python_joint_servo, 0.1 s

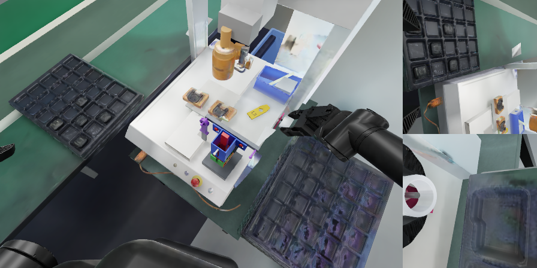R joints 83 -145 -53 -66 120 -13 -27, 631 -230 -6, 37 33 -87, -91 32 -27, 51. L joints 25 34 74 -122 3 50 -96, 262 550 204, 71 -38 -58, -47 -88 1, 94. Camera 160 -9 711, 42 12 -90, 26 -96 0
right.servo_j([1.453, -2.523, -0.926, -1.155, 2.095, -0.224, -0.466])
right.gripper.move(0.051)
left.servo_j([0.435, 0.590, 1.291, -2.132, 0.052, 0.866, -1.681])
left.gripper.move(0.094)

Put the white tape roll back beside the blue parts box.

right.servo_j([1.468, -2.532, -0.930, -1.141, 2.091, -0.219, -0.460])
right.gripper.move(0.041)
